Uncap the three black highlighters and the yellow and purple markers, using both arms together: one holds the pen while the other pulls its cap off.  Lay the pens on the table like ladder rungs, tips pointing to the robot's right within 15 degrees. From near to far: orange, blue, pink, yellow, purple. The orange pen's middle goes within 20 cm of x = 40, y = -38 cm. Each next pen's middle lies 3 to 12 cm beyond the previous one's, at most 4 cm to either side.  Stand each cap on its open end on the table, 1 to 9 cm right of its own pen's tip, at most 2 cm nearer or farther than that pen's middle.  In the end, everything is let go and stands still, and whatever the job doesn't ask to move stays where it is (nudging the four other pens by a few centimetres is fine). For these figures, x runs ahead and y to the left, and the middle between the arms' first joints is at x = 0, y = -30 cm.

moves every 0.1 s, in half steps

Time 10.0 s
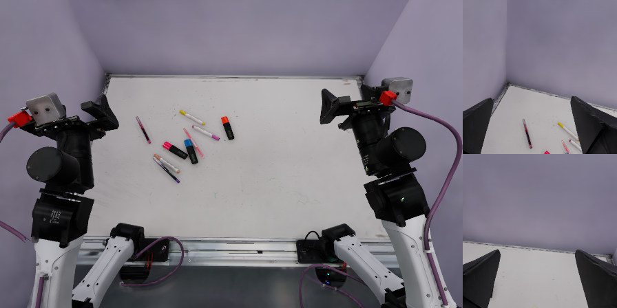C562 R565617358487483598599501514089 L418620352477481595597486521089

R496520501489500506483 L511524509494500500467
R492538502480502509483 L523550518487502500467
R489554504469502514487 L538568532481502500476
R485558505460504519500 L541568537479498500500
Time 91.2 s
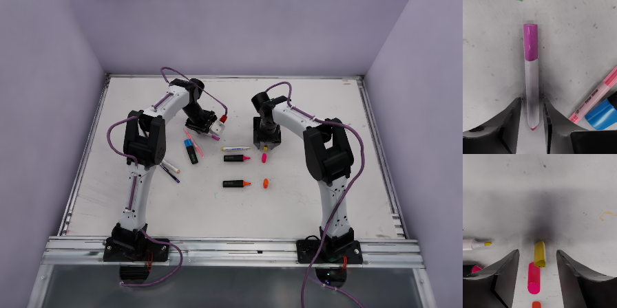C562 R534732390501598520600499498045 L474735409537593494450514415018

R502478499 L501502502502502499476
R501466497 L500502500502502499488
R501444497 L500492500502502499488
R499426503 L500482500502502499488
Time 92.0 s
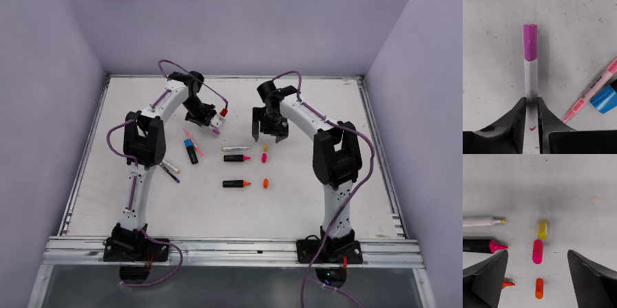C562 R535718390492597522600509496071 L475726411538592497451517415013

R510434505500498546500 L557436461477482480490
R507446502500494546500 L575452446470478474490
R499464496498492539500 L579470445470480474490
R495470497500490538500 L589476444472480471490
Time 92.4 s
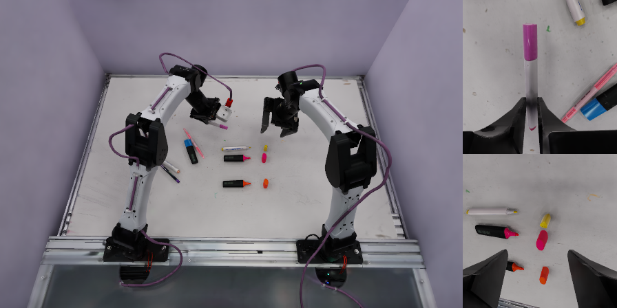C562 R539710391474594523596528494071 L483718408547588493461514409013

R494472502502490537500 L593470449475478468490
R495470504502492539500 L595466455477476468490
R498466507505494541500 L599462455480476464490
R497464509505494542500 L605448460486474463490
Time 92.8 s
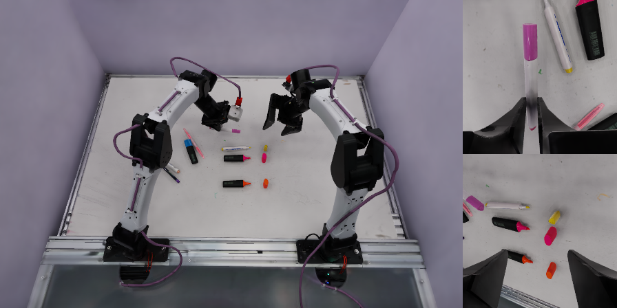C562 R540706392459588523590543494071 L494720401556582488472504404013

R496466508507492540500 L603438462490476461490
R497462509506492544500 L608428469493472454490
R499460509508492550500 L613424472494468449490
R496466506507492542500 L587434482497474457490
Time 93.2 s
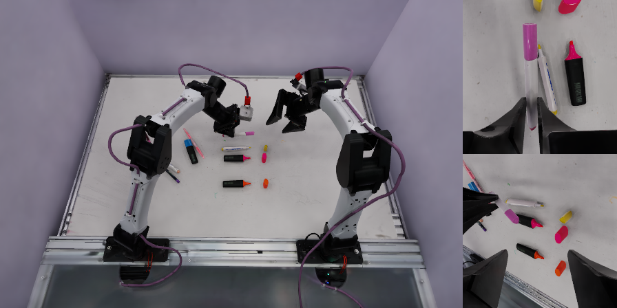C562 R542703393444579524580559493071 L506719394568573490487499401013

R496466506508494544500 L579434491501478458490
R492462507509492548500 L575436499504480459490
R492460507510492549500 L557444494503486465490
R497458509509494548500 L542444501506492473490
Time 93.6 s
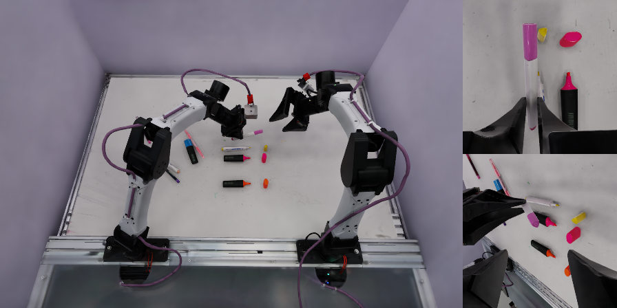C562 R543700394431567526569573494071 L512718393576565496498497400013

R481474506507494535500 L533440504510498478490
R463488503506494525500 L523444501511500482490
R453502503506494517500 L518448496510502484490
R451508503506496513500 L517450493510504486490
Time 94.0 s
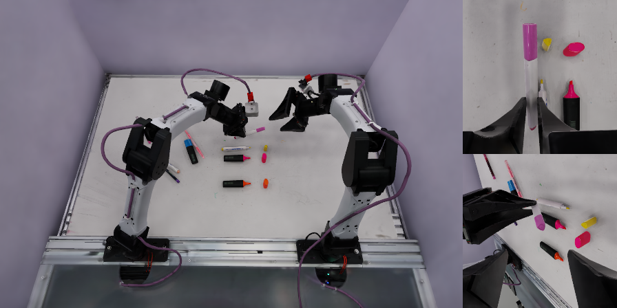C562 R541701394425561527562579495071 L514716394579562499500498400013

R451506503506496511500 L515452495509504489490
R464500505505496509500 L511468496506504492490
R471498509506496506500 L505490496
R477498507506498506500 L499508498
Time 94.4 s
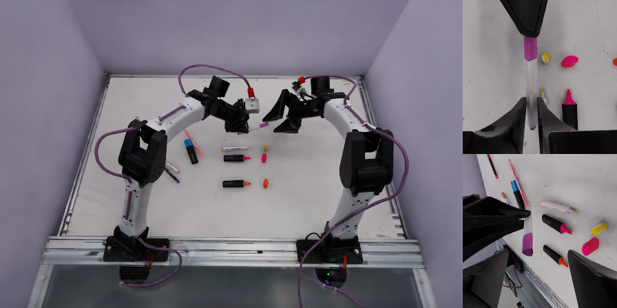C562 R536702394424559527560580496071 L516709393582557500498503400013

R477504505504498505500 L497514499
R475508502502498506500 L496514499
R478506503 L496514501
R478506505503498503474 L496514499
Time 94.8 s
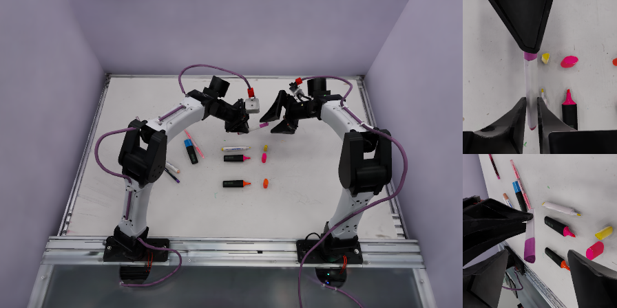C562 R534703394423558527559581496068 L516709393582557500498503400013

R480508504503496503474 L496514501
R485506505503496501480 L497514499
R489506504 L497514499
R493508504 L497512499
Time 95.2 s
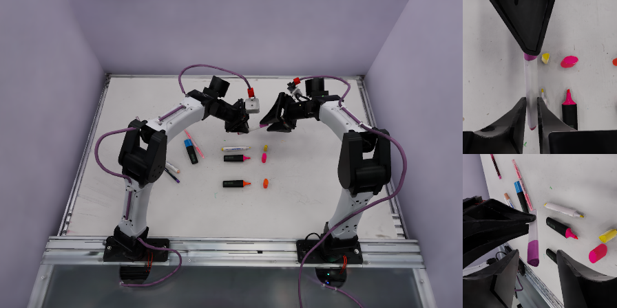C562 R532703394423557527559581497046 L516709393582557500498503400013

R493508504 L496512501
R493508504 L498512501
R493508504 L498510501
R493506504 L500506500
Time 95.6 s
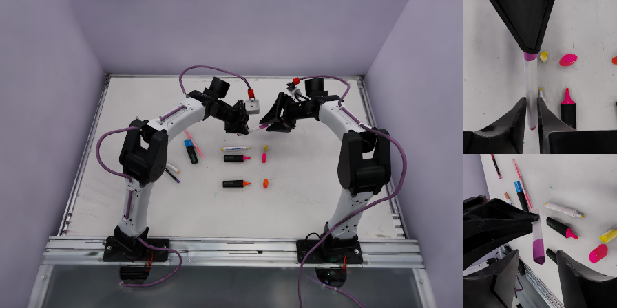C562 R532703394422557527559581498046 L516710393582558499498501400013

R496506506
R497508505
R499506504
R499504504 L501498502
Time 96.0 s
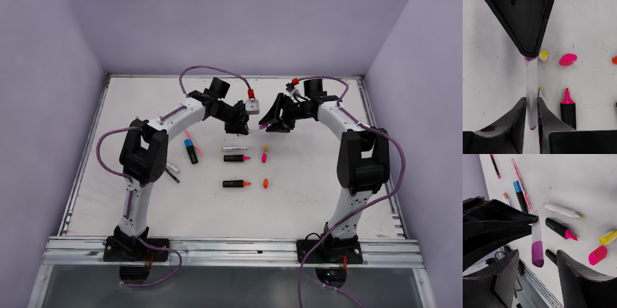C562 R531704394422557526559581497046 L516711393581558498498501400013

hold
R501494502
R501494502 L499498503
R501494502 L499498503
R501494502
R501494502
R501496502
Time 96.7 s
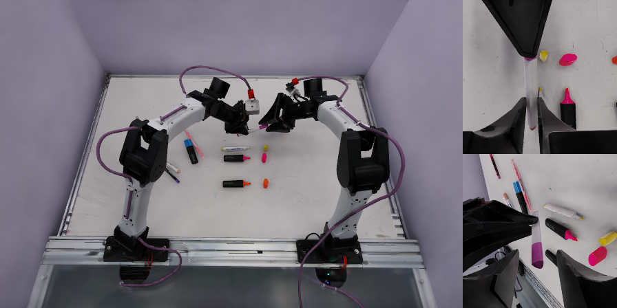C562 R531704395422557526559581498046 L516711393581558498498501400013

hold
hold
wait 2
R497500499501500502486
R493502498501500502486
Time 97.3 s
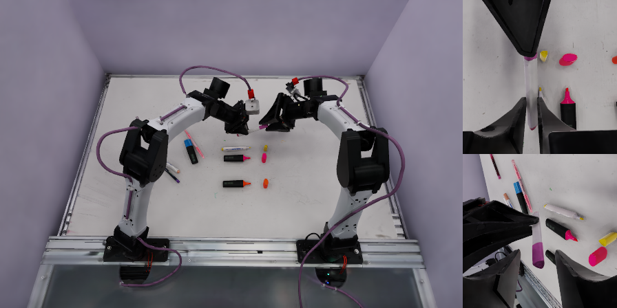C562 R531704395422557527559581498037 L516711393581558499498501400013

R493502498501500502460
R494504496500500500467
R494504494498500501477
R496504493498500501489
